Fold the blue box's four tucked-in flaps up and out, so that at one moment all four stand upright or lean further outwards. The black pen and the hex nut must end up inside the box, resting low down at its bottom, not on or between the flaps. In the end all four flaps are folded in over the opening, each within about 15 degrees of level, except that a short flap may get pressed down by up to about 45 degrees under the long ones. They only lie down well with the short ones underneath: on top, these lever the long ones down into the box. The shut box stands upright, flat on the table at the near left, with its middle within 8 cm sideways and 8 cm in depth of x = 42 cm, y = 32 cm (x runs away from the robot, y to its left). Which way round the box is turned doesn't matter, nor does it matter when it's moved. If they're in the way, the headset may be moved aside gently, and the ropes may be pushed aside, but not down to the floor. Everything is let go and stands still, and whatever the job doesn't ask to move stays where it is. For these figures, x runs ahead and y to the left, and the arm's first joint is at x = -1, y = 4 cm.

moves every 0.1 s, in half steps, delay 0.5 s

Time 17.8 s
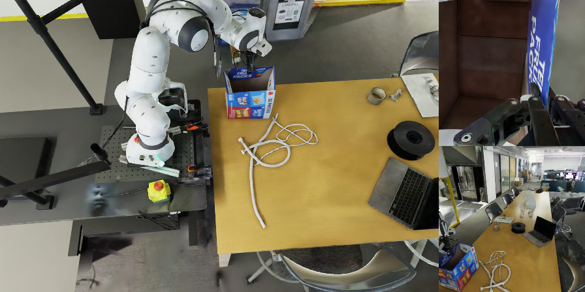C563 R541781500499600499492501600010e471649431

R501504498500500500523
R501504498500500500523
R501504498500500500522
R500500497500500500513
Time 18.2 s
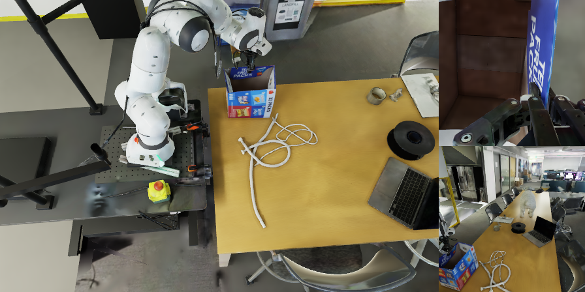C563 R541781501500600500492500600010e472649431

R500492497
R500486497
R498488499
R495488496
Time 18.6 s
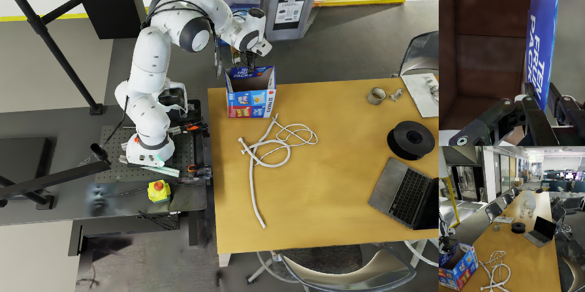C563 R541783501500600500492500600029e472650432

R495490494
R495492494
R493494492
R492498491
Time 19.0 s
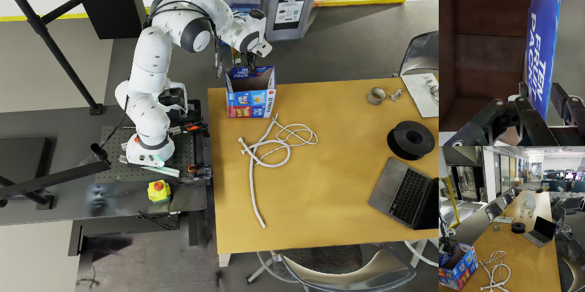C563 R542783501500600501492500600033e473650432

R492500491
R492500491
R495500494
R498498496
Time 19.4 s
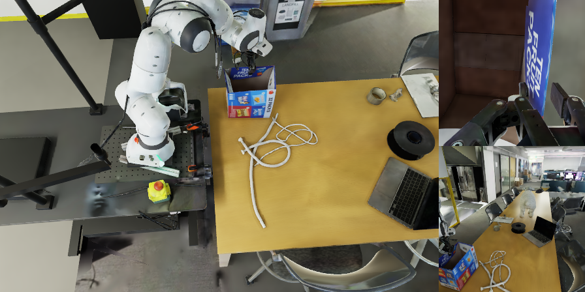C563 R542782502501600501492499600033e472650432

R498498499
hold
hold
hold
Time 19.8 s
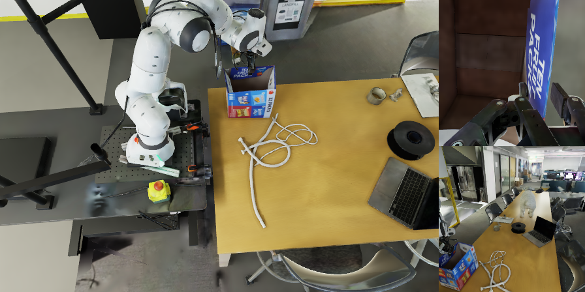C563 R542782501500600501492499600033e472649431

hold
R500454500
R500406500
R499384492500506500500
R495378484500512497500
R485410461501526496500
R475444438499536494500
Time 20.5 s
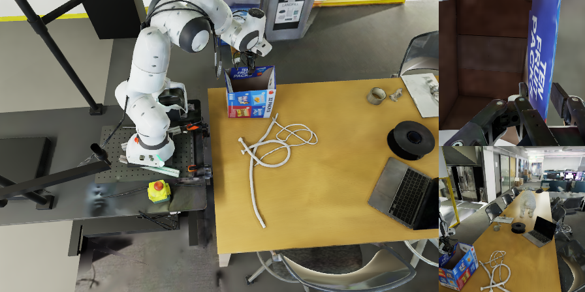C563 R541781501500600500492500600033e471649431

R465480415498544493500
R463500405496548492500
R471506427499536492500
R474506432501538488500
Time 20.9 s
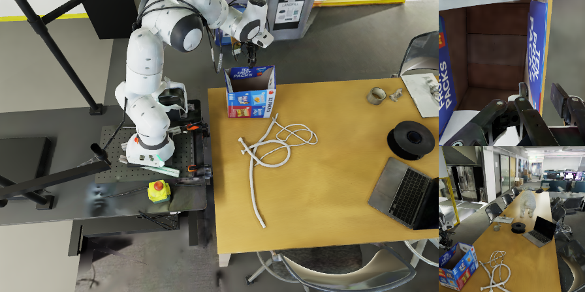C563 R541764499501600500498500600033e465643425

R476506430501540488500
R483504444503534490500
R481502440503536490500
R480502434501540488500
